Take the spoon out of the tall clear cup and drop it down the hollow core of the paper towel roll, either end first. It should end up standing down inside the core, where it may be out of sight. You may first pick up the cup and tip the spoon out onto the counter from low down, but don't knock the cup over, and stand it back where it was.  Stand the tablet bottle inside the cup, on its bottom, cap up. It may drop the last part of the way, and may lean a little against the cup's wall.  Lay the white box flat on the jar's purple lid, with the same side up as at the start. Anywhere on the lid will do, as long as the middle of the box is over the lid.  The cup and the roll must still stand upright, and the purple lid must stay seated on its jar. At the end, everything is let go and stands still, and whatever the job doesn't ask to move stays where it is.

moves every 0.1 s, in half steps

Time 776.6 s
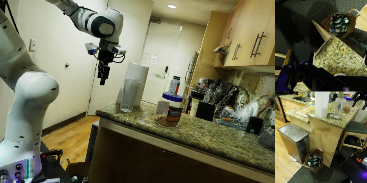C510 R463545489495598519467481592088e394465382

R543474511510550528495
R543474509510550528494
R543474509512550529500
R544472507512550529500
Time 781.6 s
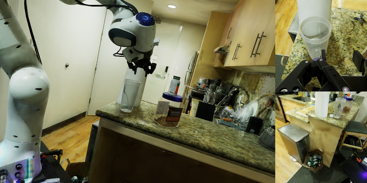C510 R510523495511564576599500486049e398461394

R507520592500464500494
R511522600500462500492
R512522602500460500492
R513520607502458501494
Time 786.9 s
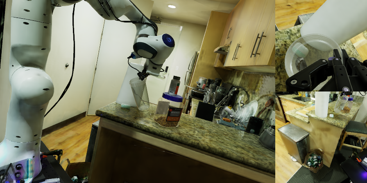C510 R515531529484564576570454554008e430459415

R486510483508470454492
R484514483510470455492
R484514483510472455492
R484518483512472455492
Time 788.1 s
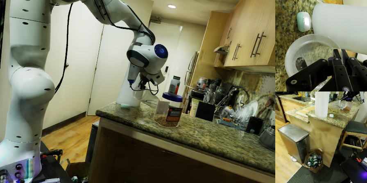C510 R514543525490560579494420560008e429459414

R489536474512472454492
R492538472512472454492
R494542473512472454492
R496544472512472454492
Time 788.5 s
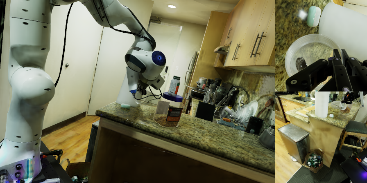C510 R514548522490557582468421551008e429459414

R498546474510472453492
R498548474510470453492
R498548474512470454493
R498546472512470454492
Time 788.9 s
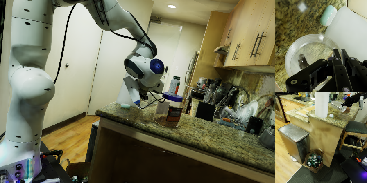C510 R514555519491555583443429541008e431459415

R498544472512472454492
R496538474512476454493
R491534474515482452493
R489530474515488450493
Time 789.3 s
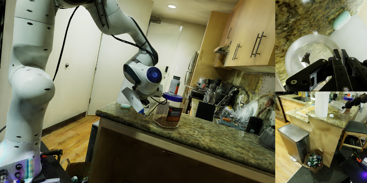C510 R515561517494552585424442529008e433460416

R491532470515494446493
R492530470510498447493
R491528474508500448493
R490520484505502451493
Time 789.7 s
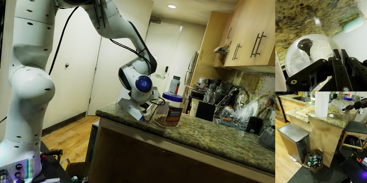C510 R516566514505546589412461525008e433460416

R492514493502504454493
R495510511499504462493
R498506527497506468493
R505502552494506479493
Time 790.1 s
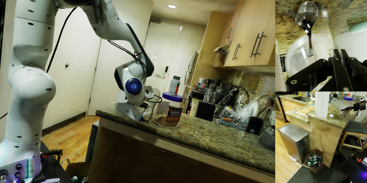C510 R516567517515542589407476527008e433460417

R513502571492508487493
R518502564492506491493
R524504572492506493493
R526506571493508496493
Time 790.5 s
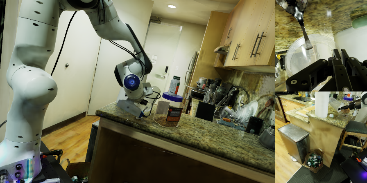C510 R518566527519544588407479530008e435461422

R526506565493508496493
R523506560493506496493
R521504553493506496493
R520504544494506498493
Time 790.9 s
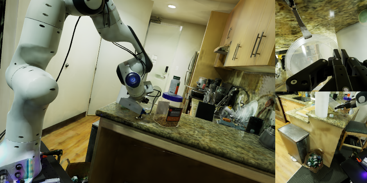C510 R520567537521545587407481532008e438464428

R518502535494506498493
R514502528496506499493
R512502521496506501493
R509502518496506501493
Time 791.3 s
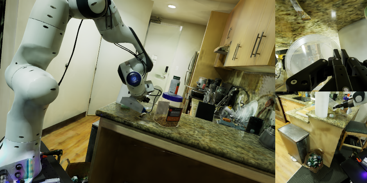C510 R522567541522546586408482534008e440465430

R507500517496506501493
R507500517496506499493
R505500516496506499493
R505500510
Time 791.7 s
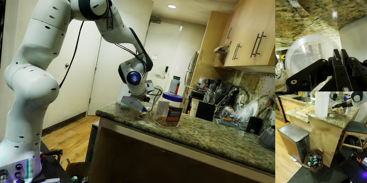C510 R523567544523546585408482535008e441466432

R503500505
R503500499
R503500497
R501500496
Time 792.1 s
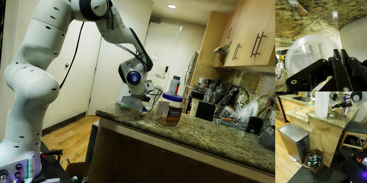C510 R523567545524547585408482536008e441466433

R501500496
hold
hold
hold
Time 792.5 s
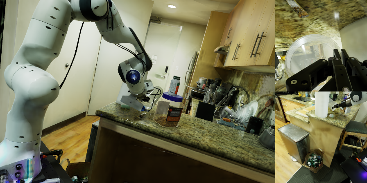C510 R523567545525548584409482537008e441466433

R503498497
R503498497
R503498497
hold
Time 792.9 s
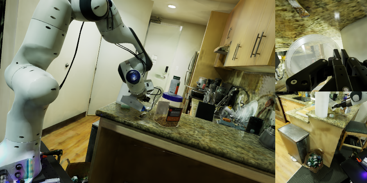C510 R524567545525548584409482537008e441466433

hold
hold
hold
hold
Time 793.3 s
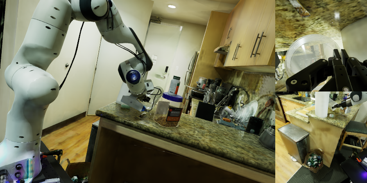C510 R524567545525548584409483537008e441466433

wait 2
R499490497500502506493
R497482495501504511493
R494464492501510523493
R492446487499516535493
R486434483499520544493
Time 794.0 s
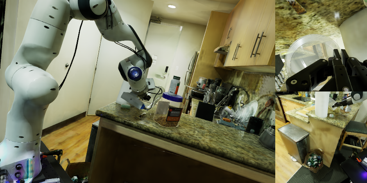C510 R524562544524549583413473541008e440465431

R484426483498524547493
R481428479497526549493
R478436476497526551493
R475446473496526553493
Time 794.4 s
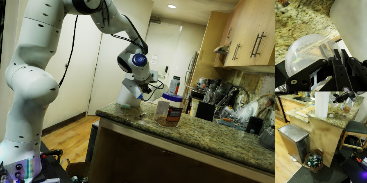C510 R523550544522555581428454551008e435462426

R473452471496526553493
R473456471496528553493
R471458472498526554493
R468462473497526556493
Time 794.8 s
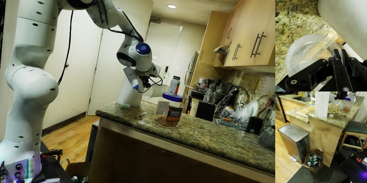C510 R522542542519560578449439560008e431461422

R468466473497526556493
R471468472497526556493
R473472473495526555493
R475474473495526555493
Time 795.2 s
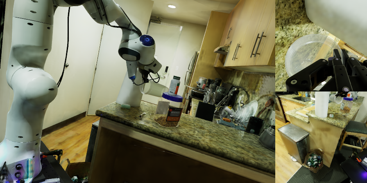C510 R519535540514563576474428564008e428460418

R477476474495526557493
R481476475495526557493
R484476476495528555493
R486478477493528555493
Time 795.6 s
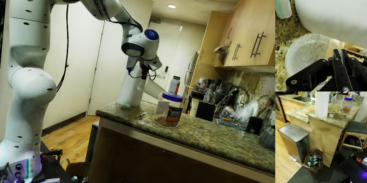C510 R517530538508566575501425566008e426459415

R486480479493528555493
R488482477493528556493
R490484478493528556493
R493488475491528556493
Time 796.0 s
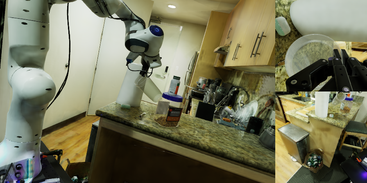C510 R516526536501567574529428564008e426459414

R493490475491528556493
R494494473489530555493
R496496474489530555493
R496500474489530555493
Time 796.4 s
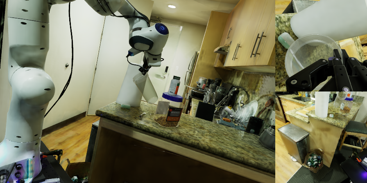C510 R516523533496567574554439558008e427459414

R496502474489530555493
R496506474489530555493
R498510474489530555493
R497516476489530555493
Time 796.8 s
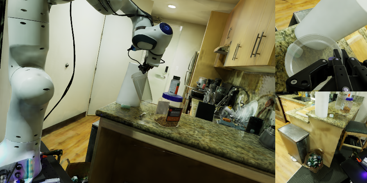C510 R516523530491567574574455550008e427459413

R496520478488530557493
R493528481490532558493
R493534483490532558493
R487544488490532558493
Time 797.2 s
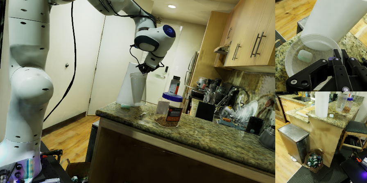C510 R517525528487566573589475538008e428459413

R483552488491530556493
R482546490493522544493
R482544492494516534493
R481540494494512527493
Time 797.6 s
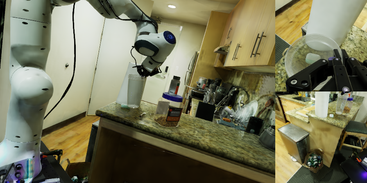C510 R516530527484566574595490530008e430459414

R481538494494510525493
R482536497495508522493
R484536497497506518493
R485534500496504513493
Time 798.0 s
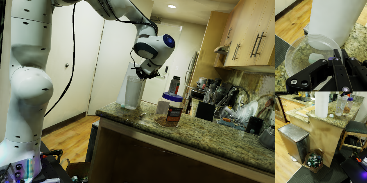C510 R515533527482565574596495528008e430459415

R487532500496504513493
R489530501496504511493
R489530501497504510493
R489526501497504510493
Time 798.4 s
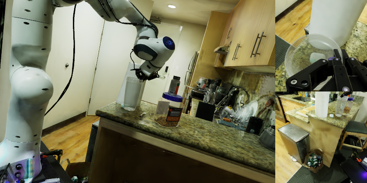C510 R514535527481565574596497527008e431459415

R489522501498504508493
R491520501498502508493
R491518501498502508493
R491518501498502508493
R491518501498502508493
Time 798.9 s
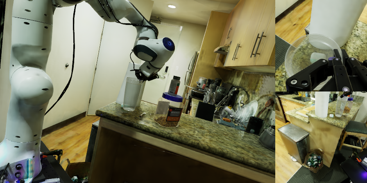C510 R514536527481565574596497527008e431459415

R491516501498502508493
R494510500496502505493
R496504501
hold
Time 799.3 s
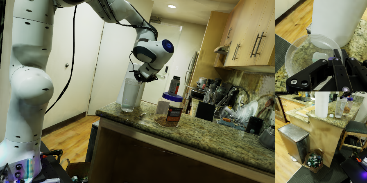C510 R513538528480565573596500527008e432460416

R501498496
R503498497
R501498496
hold
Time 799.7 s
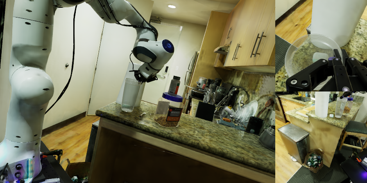C510 R513538527480565573597501526008e432460416

hold
hold
hold
hold
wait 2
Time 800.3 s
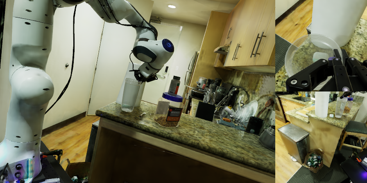C510 R513538527480566573597501526008e431460416

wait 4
R499502502
R497504503
R494506505
R494510505
R492512504
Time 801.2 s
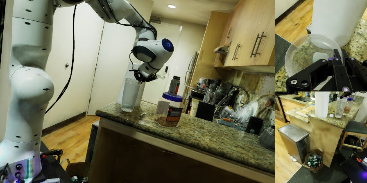C510 R513538528480566573597500526008e431460416

R495512503
R495510503
R497508503
R497506501
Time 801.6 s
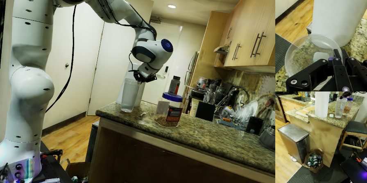C510 R512539528480566572597500526008e431460416

R499506502502500501528
R499506502502500501528
R499506502502500501526
R499506502502500501516
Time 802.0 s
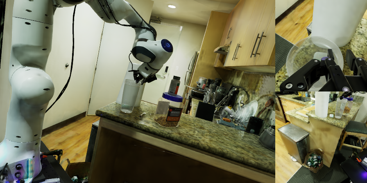C510 R512539528480566572597501526032e431460416

R499506502502500501507
R499504502
hold
hold
